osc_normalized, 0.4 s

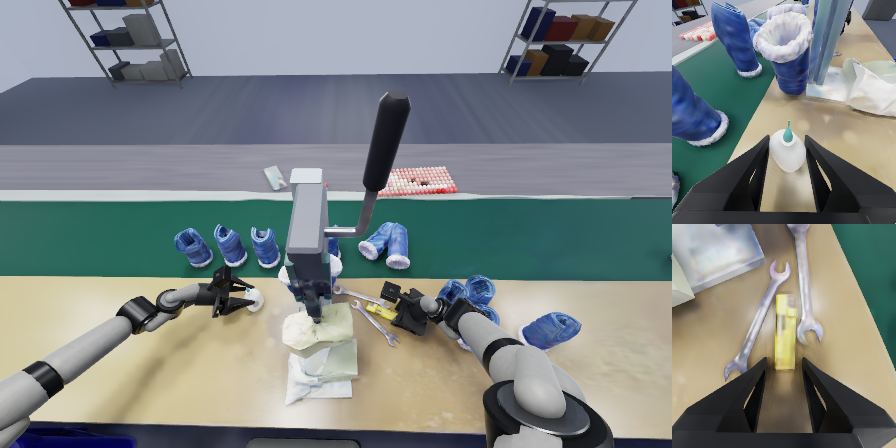R 455 -313 18, 18 43 -89, 92 -38 0, 42. L 489 98 64, 23 -84 -49, -97 -26 0, 42. Camera 172 -161 739, 65 3 -76, 2 -100 -2

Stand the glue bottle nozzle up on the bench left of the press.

[-0.002, -0.005, -0.042, 0.000, 0.000, 0.000, 0.03, 0.000, 0.000, 0.000, 0.000, 0.000, 0.000, 1.00]
